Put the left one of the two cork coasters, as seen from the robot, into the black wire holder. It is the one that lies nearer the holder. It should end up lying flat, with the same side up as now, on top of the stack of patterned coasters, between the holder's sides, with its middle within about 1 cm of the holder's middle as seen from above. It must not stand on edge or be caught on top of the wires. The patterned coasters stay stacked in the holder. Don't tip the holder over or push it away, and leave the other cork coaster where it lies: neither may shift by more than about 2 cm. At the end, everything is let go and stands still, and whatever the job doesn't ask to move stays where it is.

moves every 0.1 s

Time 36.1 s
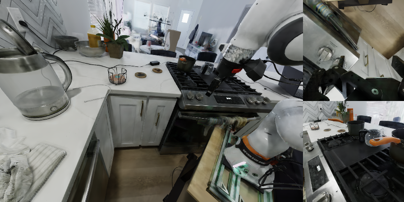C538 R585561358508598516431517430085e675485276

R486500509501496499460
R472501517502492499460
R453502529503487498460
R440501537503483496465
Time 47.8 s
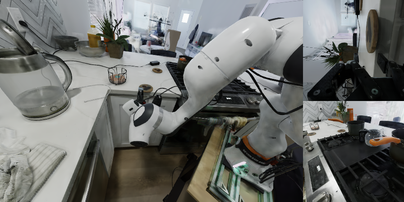C538 R494590389492497600500600503038e577500315

R503512511496499500500
R503513509496499500500
R503513507496499500500
R503514506495499500500
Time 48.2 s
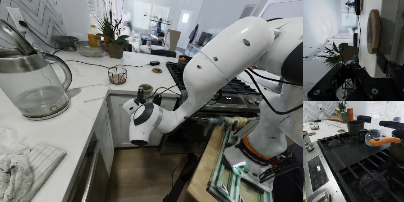C538 R494589390492496600500600504038e577500315

R503514506495499500500
R503513506495499500500
R504511505496500500500
R504507503
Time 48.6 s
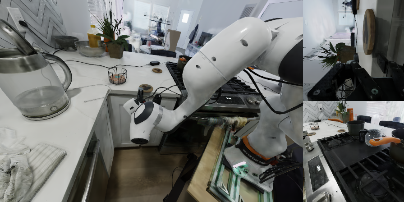C538 R494592391491499600500600501038e577500316

R504504500
R504502499
R504501499
R504501499
R504500499
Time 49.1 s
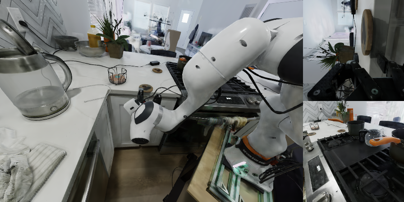C538 R495593392491500600500600500038e577500316

R503500499
R503499499
R502499499
R502498499
R501498499
R501498499
R501498499
R500498499
R500498499
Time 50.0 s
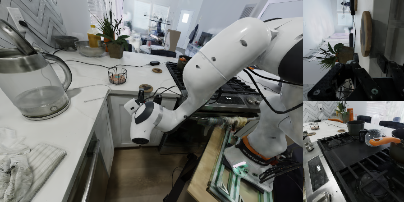C538 R495593392491501600500600499038e577500316

hold
hold
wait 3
R507500500
R513501502501499499500
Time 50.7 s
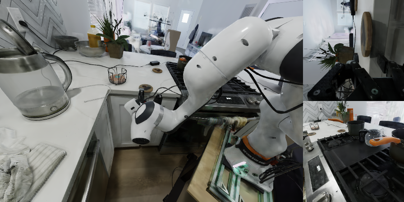C538 R496593391491501600501600499038e578500316

R517501502
R517499503
R514497504
R511496505
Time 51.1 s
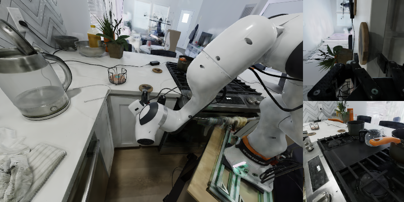C538 R501594392492501600502600499038e579498316

R508496506
R507496506
R504497506
R502497506
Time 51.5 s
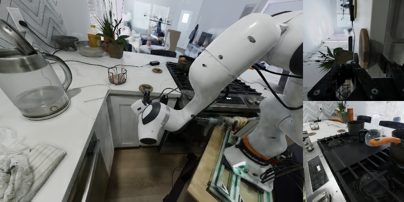C538 R504594392492501600502600499038e580497316

R501497506502498501500
R499497506502498501500
R498497505501497501500
R496497504501497501500
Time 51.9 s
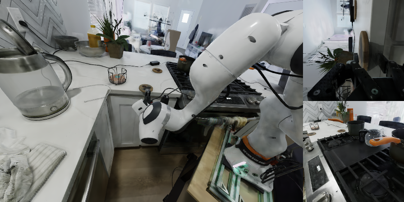C538 R505594393493501600502600499038e580496316

R496497504501497501500
R496497504501498501500
R495497505
R496498504
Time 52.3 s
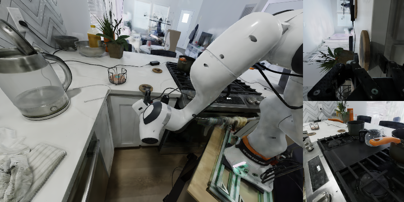C538 R505593393491501600501600499038e581496316

R497498504
R498499504
R499499505
R499499505
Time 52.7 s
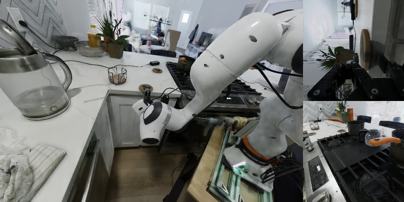C538 R504593393490500600501600500038e581496316

R499499505
R499499505
R499499504
R499499504
R499499504
R499499504
R499499507
R498499510501500501500
R498499510
R498499510
R499499510
R499499510
R499499510
R499498510
R499499510
R499499510
R499499510
R499498510
R499499510
R499499510
R499499510
R499498510
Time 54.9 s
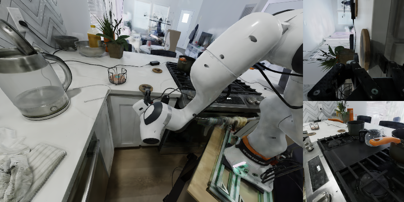C538 R504593393490500599500600500038e581496316

R499498510501502501462
R499498510500503501462
R499497510501503501464
R500495511502503501473
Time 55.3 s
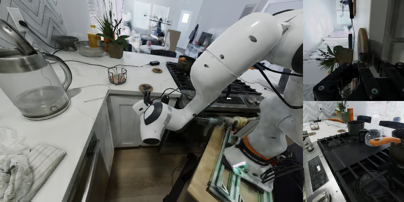C538 R504594392489501599500600499019e581496316

R500494511502503501482
R501497509502503500490
R502497505502503500491
R502497502502503500491
R502497501502503500491
R502497498502503500491
R503497495502503500491
R503497493502503500491
R503497491502503500491
R503497490502503500491
R503497490502503500491
R503497490502503500491
R503497490502503500491
R503497490502503500491
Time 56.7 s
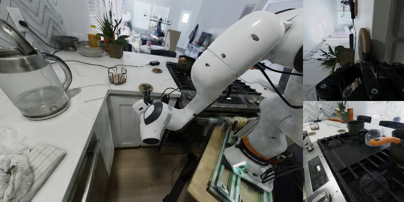C538 R504593392490500599500600500010e581495316

R503499490501503500491
R501500492
R500501496
hold
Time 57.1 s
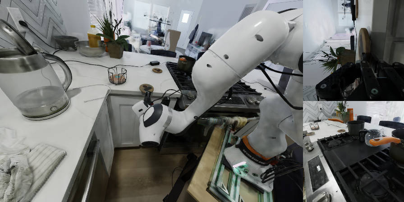C538 R505592389491500600499600500010e581495315

R499502502
R499502502
R499502502
R499502502
R499502502
R499502502
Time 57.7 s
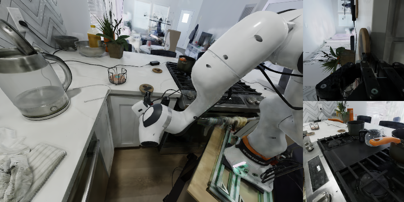C538 R505592389492500600499600500010e581496315

R500501502
hold
hold
hold
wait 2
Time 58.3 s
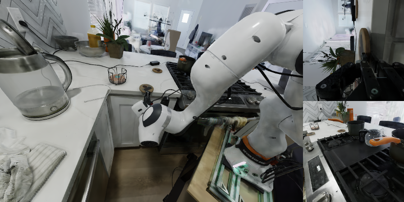C538 R505593390492500600500600500010e581496315

R500500500500500500529
R500501500500500500529
R500501502500500500528
R499502504500500500519
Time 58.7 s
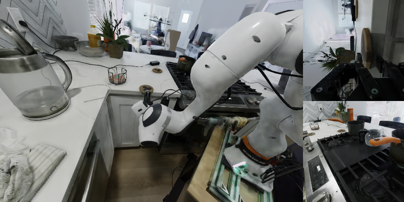C538 R505593390492500600500600500027e581496315

R499502506500500500511
R499502508
R498502506
R498501504
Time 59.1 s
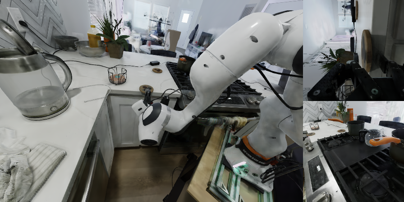C538 R505593392493500600500600500039e580496315

R497501502
R497502501
R497502501
R497502501
R497502501
R497501501
R497501501
R497501500
R498501500
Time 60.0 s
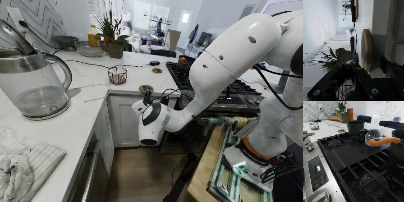C538 R505593392493499600500600501039e580497316

hold
hold
hold
hold
hold
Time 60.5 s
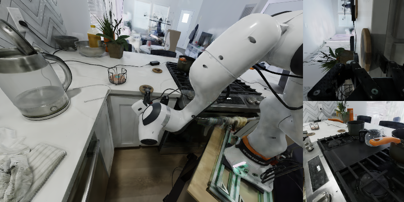C538 R504593392492500600500600500039e580497316

R500500500500500500462
R500500500500500500462
R500500500500500500465
R500500500500500500473
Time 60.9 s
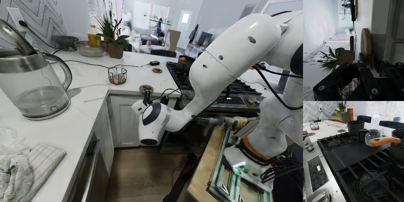C538 R504593392492500600500600500015e580497316

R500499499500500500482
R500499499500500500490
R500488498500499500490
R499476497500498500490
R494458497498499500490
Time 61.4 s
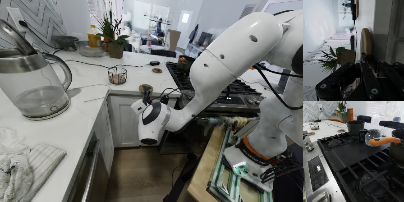C538 R503591392491499600500600501010e581495316

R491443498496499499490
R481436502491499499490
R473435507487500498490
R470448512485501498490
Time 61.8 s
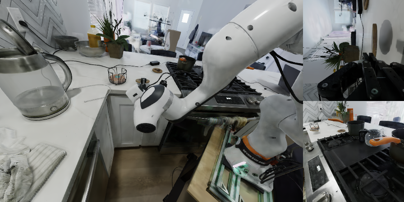C538 R496576392489504599500600496004e588489316

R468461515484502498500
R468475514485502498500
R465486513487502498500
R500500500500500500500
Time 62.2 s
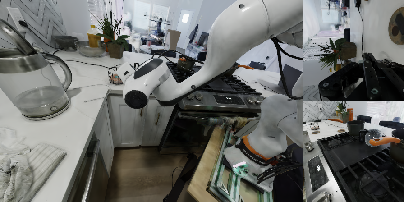C538 R485562397489518598502598482000e592486318

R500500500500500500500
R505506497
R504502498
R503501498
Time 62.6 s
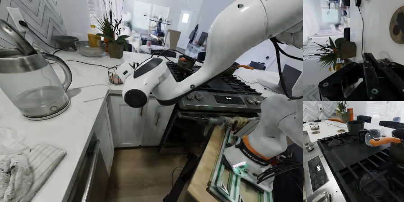C538 R485563397488518598502598482000e592486319

R503501498
R508502511493501500538
R512503524485501499538
R516504536478501498536
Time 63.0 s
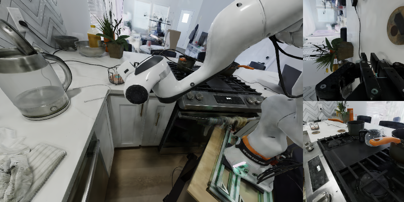C538 R485565401488525596503597475015e593485321

R519501543475502498527
R518500543474501498519
R516503539474501498511
R513508536474501498500
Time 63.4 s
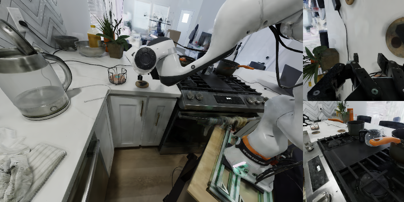C538 R490565414490546588504589454039e599482326

R511512534474501498500
R508516533475500497500
R505518532475500497500
R502524530475500498500
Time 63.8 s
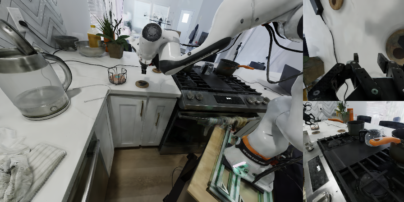C538 R495568426493570571506572430039e601483333

R499528528474500498500
R496533524474500498500
R494535522474500498500
R494539518476500498500
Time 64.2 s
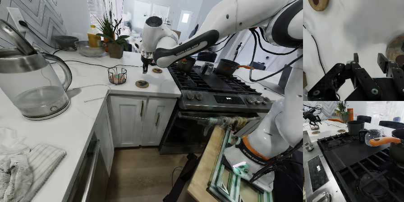C538 R496575434494584554507555417039e599487341

R495542514478500497500
R494543507484501497500
R494542502490501498500
R494534497493501498500
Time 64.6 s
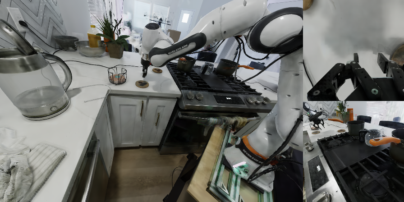C538 R497586439495591541508542409039e596494349

R494525493495500499500
R495513491496501500500
R496506490496501500500
R497503484497501500500
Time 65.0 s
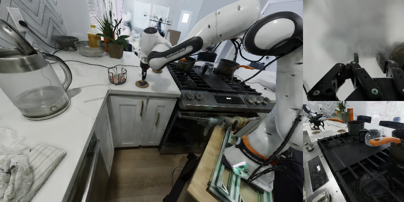C538 R496591438496592540509540409039e594496350

R499503478497501500500
R501503471497501500500
R504503464497502500500
R508503459497502500500
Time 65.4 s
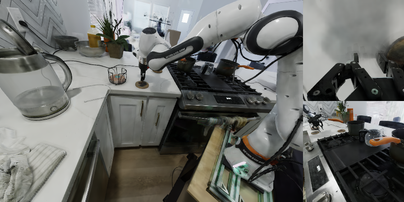C538 R494592433495592539510539408039e594495348

R510501457498503500500
R512500457498503500500
R514500457
R514501462
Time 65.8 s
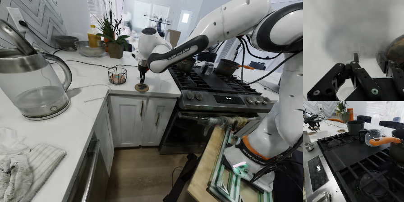C538 R494592423495593537509538408039e595492345

R514500468
R513500475
R512499481
R511491485501502500500
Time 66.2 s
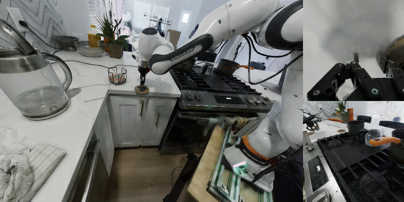C538 R494592418495593537509537408039e597489342

R510483488503502500500
R510475486511502501500
R511470483518502501500
R513473473523503501500
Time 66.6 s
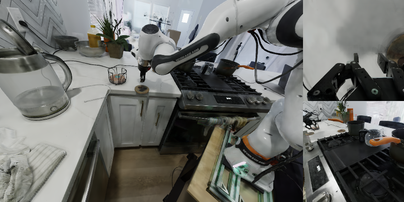C538 R494584417494587549509549414039e599486338

R515477464525503502500
R517484455526503503500
R519489450526503503500
R521494463518504502500
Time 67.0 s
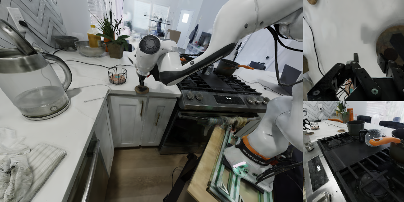C538 R493580405491571570508571430039e601482329

R522496463518504502500
R522496465520504502500
R520496472517504502500
R519501467519503503500
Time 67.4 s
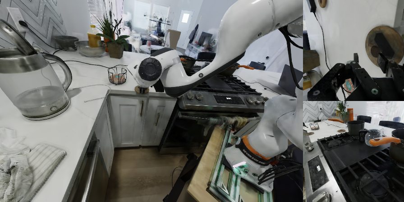C538 R495580395491557582506582444039e601480323

R518502464523503503500
R516502473518503503500
R513509472519503503500
R511514476522502503500
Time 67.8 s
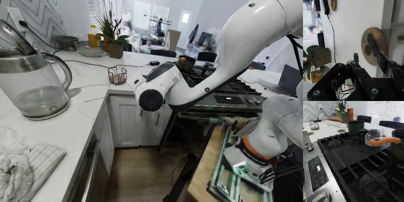C538 R498581386491540591504592460039e598482319

R509521480526502503500
R507527481528502503500
R505528488527502504500
R502526495526501504500
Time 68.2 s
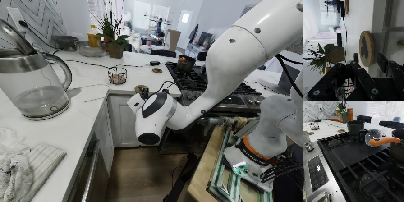C538 R501589380491515598503599485039e588489315

R498518508519501504500
R495511518513501503500
R495503520508502503500
R496497520505502503500
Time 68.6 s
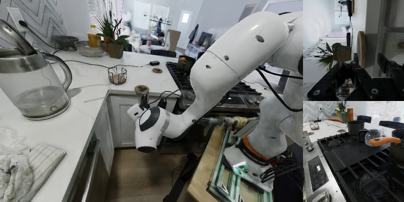C538 R500594384490503599502600497039e580497314

R497495516504502503500
R499496513503501502500
R500498512502501502500
R500499511
